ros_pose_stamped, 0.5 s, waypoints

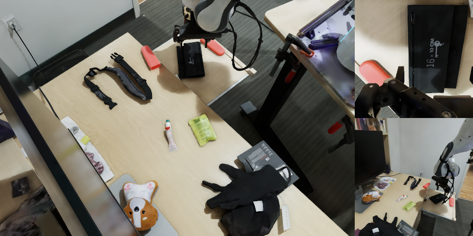R 431 -354 13, 0 0 -100, 92 -39 0, 88. Camera 808 257 832, -20 -40 -89, -89 46 0
pose: {position: {x: 0.4312, y: -0.3535, z: 0.0134}, orientation: {x: -0.834, y: -0.552, z: -0.001, w: 0.001}}
gripper: {position: 0.0876}

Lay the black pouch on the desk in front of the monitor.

pose: {position: {x: 0.4279, y: -0.3464, z: -0.0536}, orientation: {x: -0.833, y: -0.553, z: -0.001, w: 0.002}}
